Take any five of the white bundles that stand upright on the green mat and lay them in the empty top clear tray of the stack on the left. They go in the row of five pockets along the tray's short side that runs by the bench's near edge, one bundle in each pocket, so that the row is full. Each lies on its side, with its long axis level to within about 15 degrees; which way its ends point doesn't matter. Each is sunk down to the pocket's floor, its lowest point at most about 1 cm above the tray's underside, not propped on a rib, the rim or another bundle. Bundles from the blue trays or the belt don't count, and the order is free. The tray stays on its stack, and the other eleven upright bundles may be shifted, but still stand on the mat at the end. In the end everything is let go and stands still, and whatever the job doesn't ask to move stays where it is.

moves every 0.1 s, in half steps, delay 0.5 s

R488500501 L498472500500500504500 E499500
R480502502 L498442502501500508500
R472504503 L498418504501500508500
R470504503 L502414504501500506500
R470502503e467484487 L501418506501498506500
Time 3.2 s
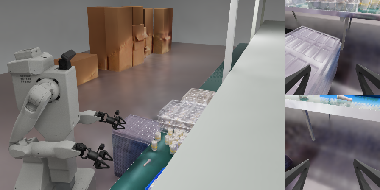C520 R449755611591539488487499401089e291741637 L465749735594533490489500401089e306742746 E500536

R472502503e468482483 L500420504501500506500
R472504503 L500420504501500506500e552518517
R472502505 L501418506503500508500e566506616
R471502507 L500418504503500508500
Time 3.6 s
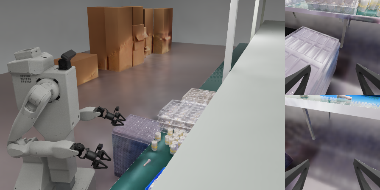C520 R444755611591540488487499401089e288739636 L463737734591540489489499401089e309743746 E500536

R472502505 L496414502505502512500e627454785
R472502505 L492402505508502515500e656434792
R472502505 L490384503508504519500e686414795
R472504505 L486368505510504521500e685396761
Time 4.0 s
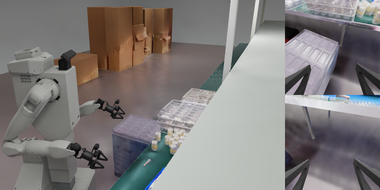C520 R438755611591540488488498401089e281735635 L463723735589544490490498400089e316745751 E500536

R470504503e474440497 L482362506510506521500e664374731
R480500502e485432493 L480384506514504523500e629370684
R480494504 L479386508514508521500e606366656
R490490503 L482420506514504521500e571382609
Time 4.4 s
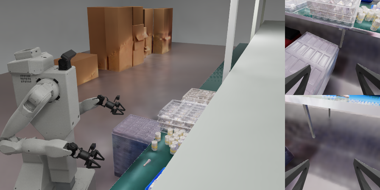C520 R433755612591540488488498401089e276730635 L463715735589545490491495401089e325743770 E500536

R486490503 L485422510511506513500e550390581
R488490503 L494442505509502511500e520414538
R492492503 L499438508504502502500
R500492504 L500456502503496508500
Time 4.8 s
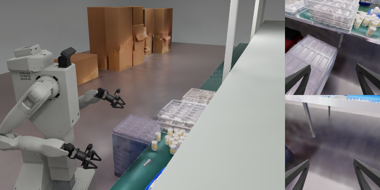C520 R428757612591540488488499401089e272722635 L462701735586550489490494401089e337732788 E500536

R504490504 L498446504500500504500
R506488503 L498458504503500506500
R508486501 L500472502505496508500
R506492501 L500462504505496510500
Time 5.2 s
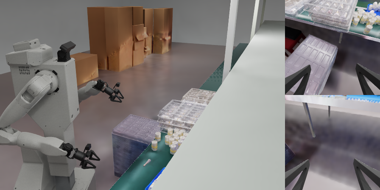C520 R426756612591540488487499401089e272712635 L460691735582556489488498401089e344717800 E500536

L496450502501500506500
R498504502e517444492 L498456504503498508500
R498504502e519444492 L500458504505496508500
R500504500 L500470504505498506500
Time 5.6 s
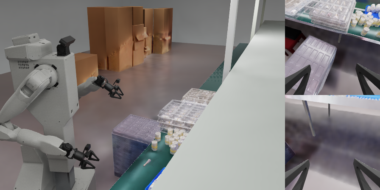C520 R426755612591540488487499401089e273703635 L460684735581558490488499401089e343707800 E500536

R500506496 L500468504503498506500
R500504498 L498468502501498506500
R500506498 L498466502
R498508500 L500472502502500504500
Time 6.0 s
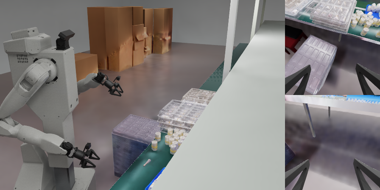C520 R426754614591540488487500401089e276695635 L459678735578561490488498401089e341697799 E500536

R500512502 L500478502
R498510502 L500478504
R498506500 L500478504502500504500
L500478504
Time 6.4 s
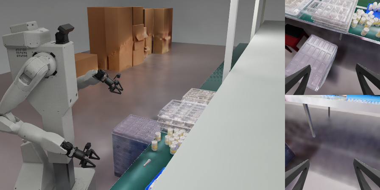C520 R426754613591540488487499401089e279688635 L459674735577563491489498401089e340689798 E500536

Re509480493 L500484504e498474498
L500492504
R500506500 L500496504
R500504498 L500498502
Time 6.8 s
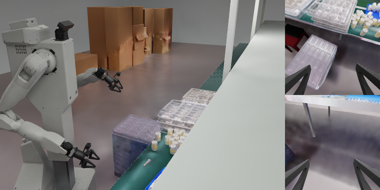C520 R426755613591540488487499401089e280685635 L459671735576565491489499401089e340684798 E500536

L500496502
L500496502
L500496502
hold
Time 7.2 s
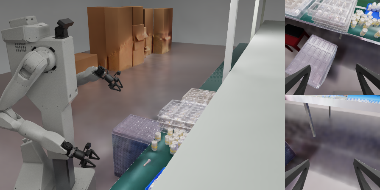C520 R426755613591540488488499401089e281683634 L459669735575565491489499401089e340681799 E500536

hold
hold
B505501496
B510502491
